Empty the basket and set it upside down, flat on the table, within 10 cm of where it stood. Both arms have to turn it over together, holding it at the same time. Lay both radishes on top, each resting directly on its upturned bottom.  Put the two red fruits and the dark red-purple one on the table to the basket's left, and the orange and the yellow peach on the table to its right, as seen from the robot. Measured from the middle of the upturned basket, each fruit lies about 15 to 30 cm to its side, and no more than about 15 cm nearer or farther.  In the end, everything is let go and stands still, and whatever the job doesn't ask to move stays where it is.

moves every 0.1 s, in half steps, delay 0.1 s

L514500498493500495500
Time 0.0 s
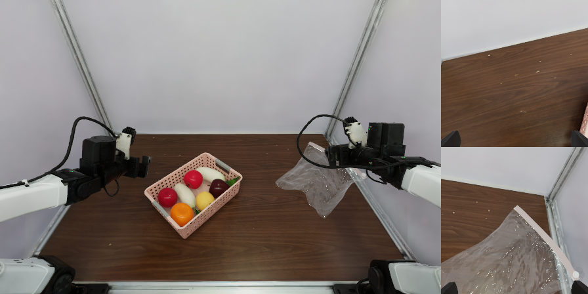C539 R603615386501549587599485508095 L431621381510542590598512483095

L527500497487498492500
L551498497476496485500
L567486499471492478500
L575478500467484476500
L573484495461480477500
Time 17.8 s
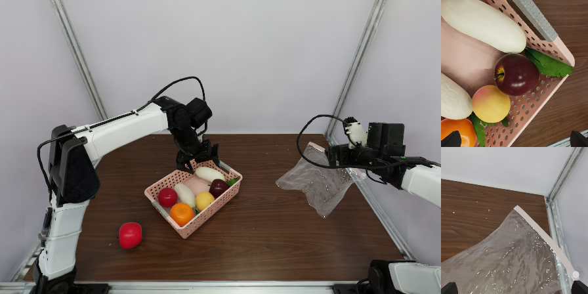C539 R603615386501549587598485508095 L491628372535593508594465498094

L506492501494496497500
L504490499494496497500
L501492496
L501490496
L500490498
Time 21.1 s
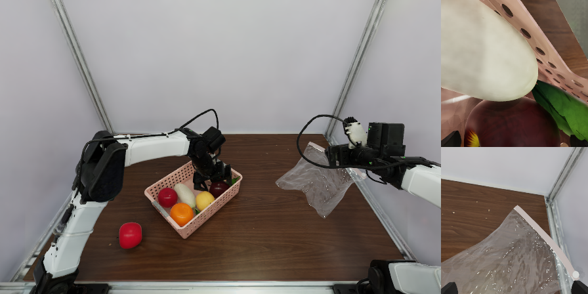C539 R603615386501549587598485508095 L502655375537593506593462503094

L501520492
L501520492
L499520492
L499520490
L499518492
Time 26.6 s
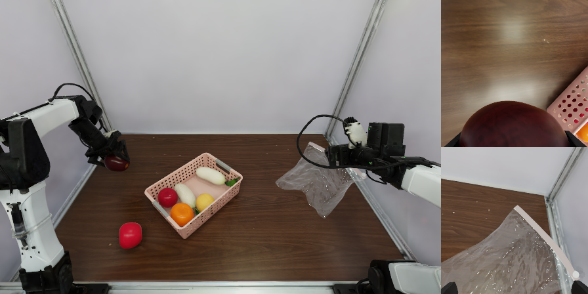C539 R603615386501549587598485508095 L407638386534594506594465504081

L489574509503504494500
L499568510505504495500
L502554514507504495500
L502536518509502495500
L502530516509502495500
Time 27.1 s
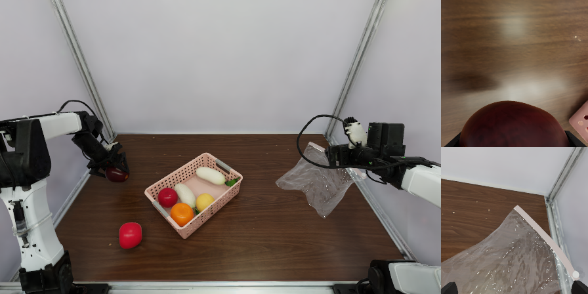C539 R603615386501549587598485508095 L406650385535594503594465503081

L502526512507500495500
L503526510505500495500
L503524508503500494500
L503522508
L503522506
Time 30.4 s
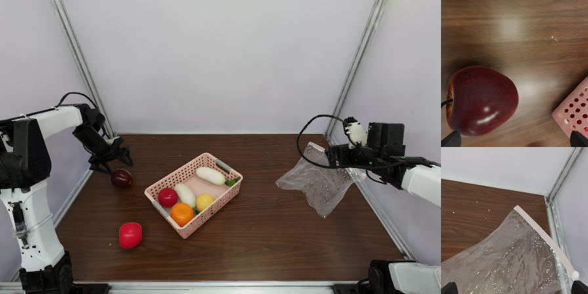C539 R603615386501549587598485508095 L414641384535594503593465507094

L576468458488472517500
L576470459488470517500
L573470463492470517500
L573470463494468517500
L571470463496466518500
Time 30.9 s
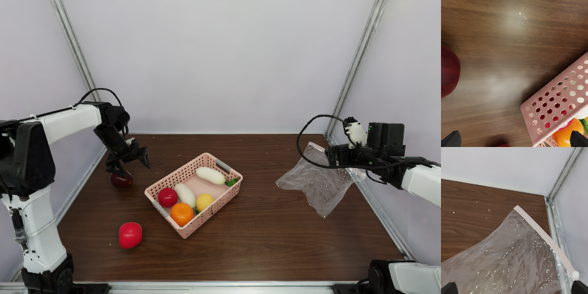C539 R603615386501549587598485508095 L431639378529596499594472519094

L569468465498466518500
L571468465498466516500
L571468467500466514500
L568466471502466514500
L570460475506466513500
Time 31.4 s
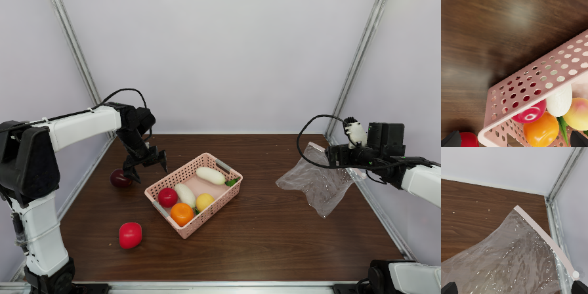C539 R603615386501549587598485508095 L448638370522597496592480533094

L573456479509464511500
L573454483511464511500
L575456484511464509500
L573462481511464509500
L571470483509464509500
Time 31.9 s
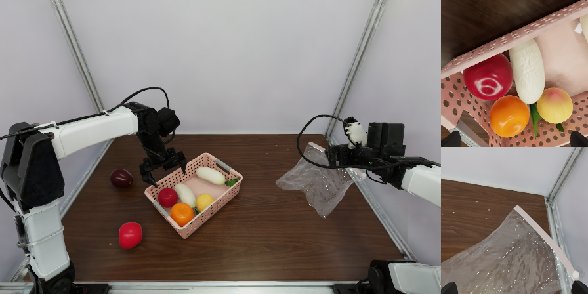C539 R603615386501549587598485508095 L465633364519598501588482544094

L569478485509464509500
L564480488509466509500
L554480491509468507500
L543478494509472507500
L526480499507476507500
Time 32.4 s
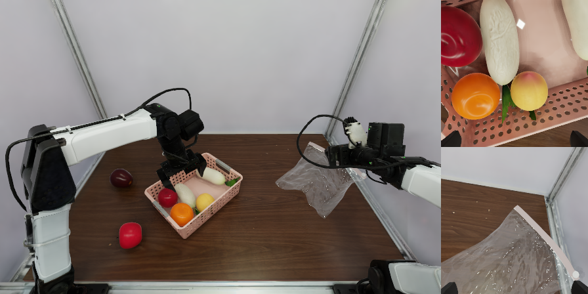C539 R603615386501549587598485508095 L478632360517598505582483554094

L520482501507480505500
L516484502507482505500
L514482500509486505500
L516480500509488505500
L516482500509488505500
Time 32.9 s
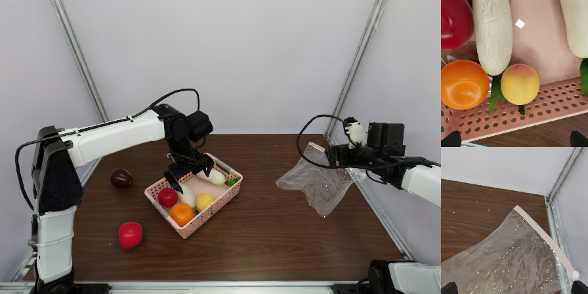C539 R603615386501549587598485508095 L483631359516598506578483561094

L514482502509488505500
L514484502509488505500
L510484503509490505500
L505484505510492503500
L499484506509494505500
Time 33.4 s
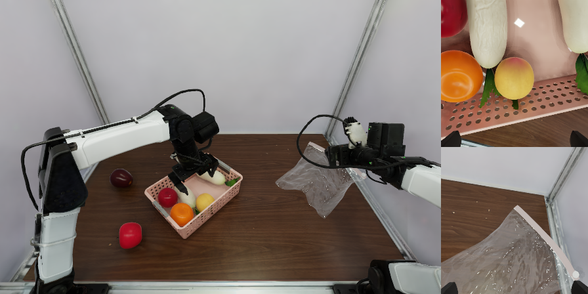C539 R603615386501549587598485508095 L486631358516598507576483563094

L497484508509494505500
L497484508509494505500
L497484508508496503500
L499486506508496503500
L497492504
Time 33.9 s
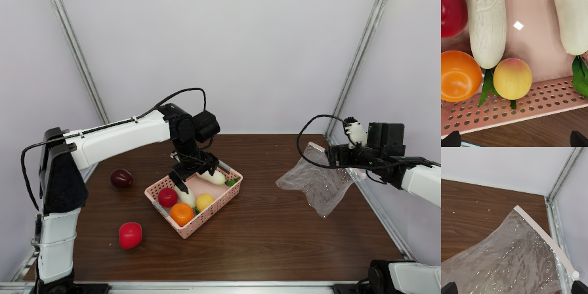C539 R603615386501549587598485508095 L486630358515598510575482564094

L498496502
hold
hold
hold
hold
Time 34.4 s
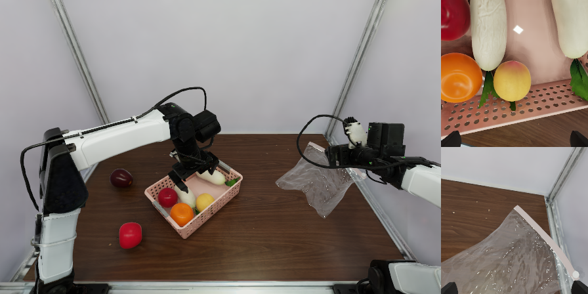C539 R603615386501549587598485508095 L486629359513598512574482565094

L504518499498502498495
L506536497500502498495
L511562495498504498492
L513584492498504500492
L518586498501504496493
L523586507503504494500
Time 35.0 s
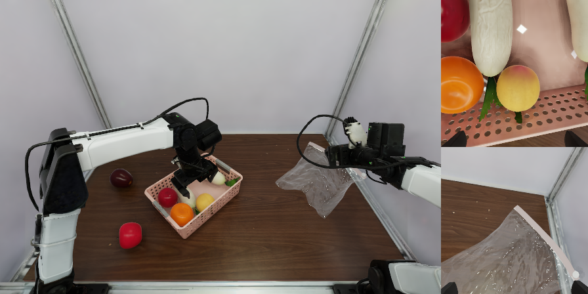C539 R603615386501549587598485508095 L486639357511599510575485564083

L519566509503502494500
L519562511
L515560508
L511560506
L508558503
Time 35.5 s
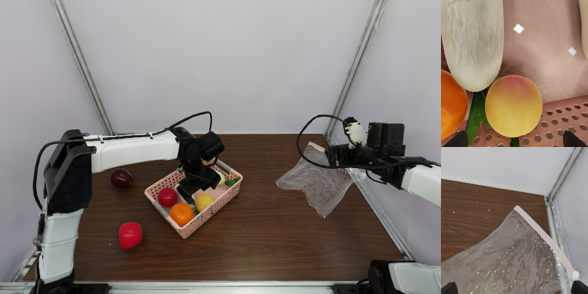C539 R603615386501549587598485508095 L489648359513598512575482564082

L508552501
L506544501
L504542499
L501540496
L501540496
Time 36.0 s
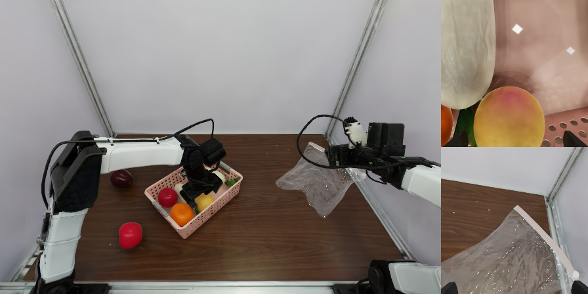C539 R603615386501549587598485508095 L490653360514598512575481564082

L501540496
L499538496
L497532494
L495528491
L497524494
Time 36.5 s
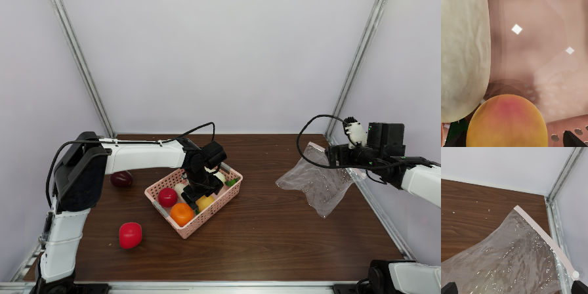C539 R603615386501549587598485508095 L491656361514598513575481564082

L495522491
L495522491
L495522491
L495520491
L499512494
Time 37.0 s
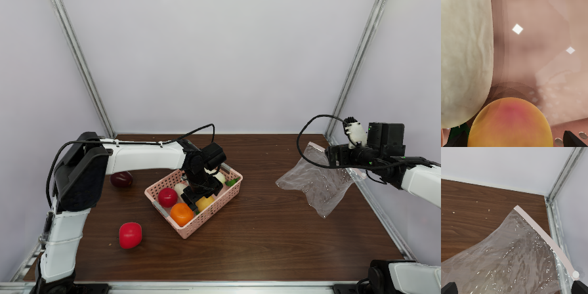C539 R603615386501549587598485508095 L490658360513598512575482564082

L500506498
hold
hold
hold
hold
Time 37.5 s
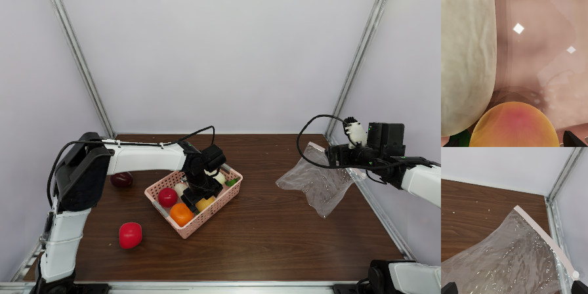C539 R603615386501549587598485508095 L490659360514598512575482564082

hold
L500500498500500500495
L500500500500500500495
L498500500500500500492
L500500500500500500492
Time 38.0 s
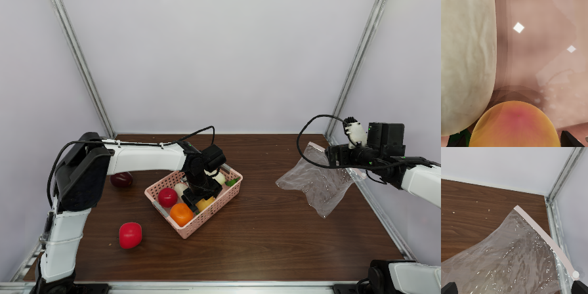C539 R603615386501549587598485508095 L490659360514598511575482564077

L500500500500500500492
L500498500500500500492
L500498500500500500492
L500498500500500500492
L500498500500500500492
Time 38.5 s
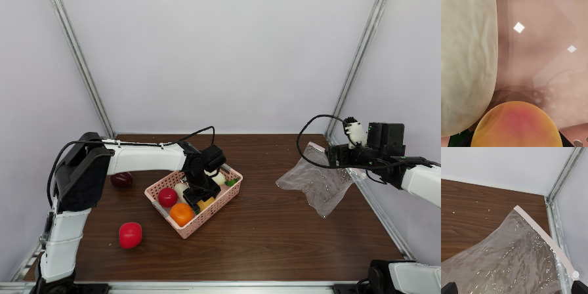C539 R603615386501549587598485508095 L490659360514598511575482564064

L500498500500500500492
L500498500500500500492
L500498500500500500495
L500498500500500500495
L500474502500500500506
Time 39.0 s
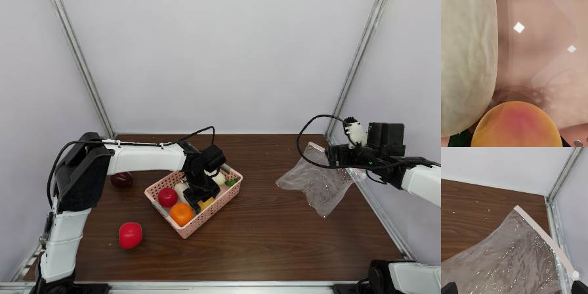C539 R603615386501549587598485508095 L490659360514598511575482564060

L497450504
L497406508500506500500
L498366512502512498500
L506344501503518496500
L508344483500522500500
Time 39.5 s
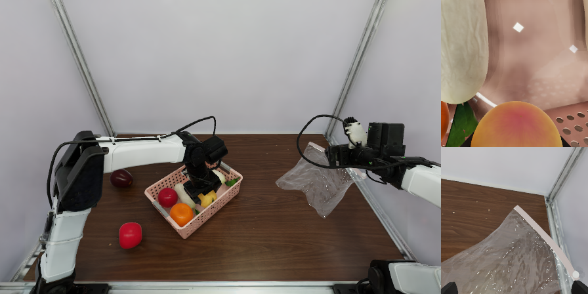C539 R603615386501549587598485508095 L493645361515598511578481560060

L520388454497520504500
L533434434495520505500
L545486415493520509500
L551510416492518511500
L557508431497514506500
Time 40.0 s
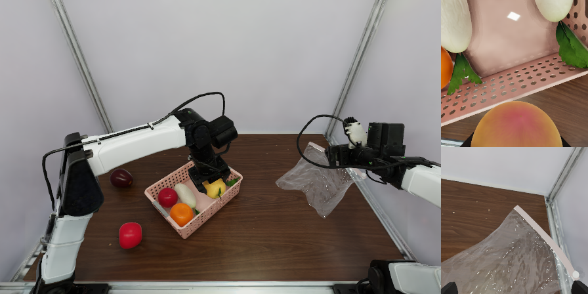C539 R603615386501549587598485508095 L501632351516598508586482548060

L560498441500510500500
L541490465
L543492463502502498500
L548496460502502498500
L559500449502506498500
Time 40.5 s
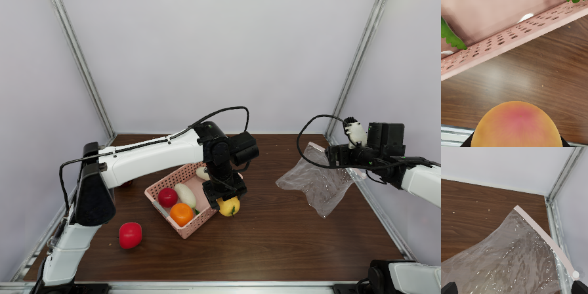C539 R603615386501549587598485508095 L511633341516598506590483541060

L546498460
L539518465502506500500
L532532474502504500500
L535546476502506500500
L530568486504508499500
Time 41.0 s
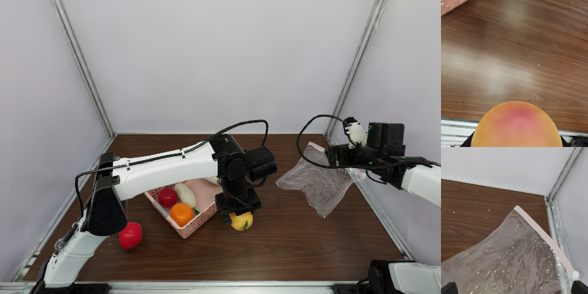C539 R603615386501549587598485508095 L518637332516599504592483534060

L522580489502510498500
L512576500502508498500
L517550510505508493500
L523524513506506489500
L519522513505504491500
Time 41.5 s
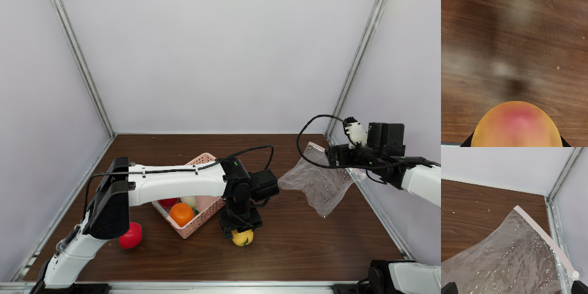C539 R603615386501549587598485508095 L520652329513599503595487529060

L513520512503502492500
L509520509503500492500
L507520507503500494500
L507516507503500494500
L511508509503500494500
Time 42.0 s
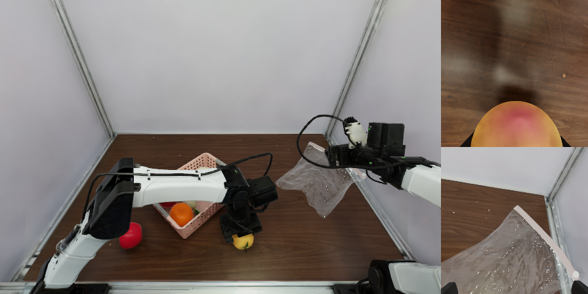C539 R603615386501549587598485508095 L520658329515599503595485527060

L509510509503500494500
L507510507
L503510506
L503504506
L503502508
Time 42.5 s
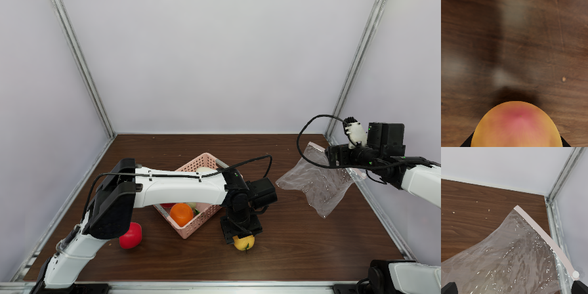C539 R603615386501549587598485508095 L521659329516599504595483527060

L501502506
L501502506
L501500504
L501498504
hold
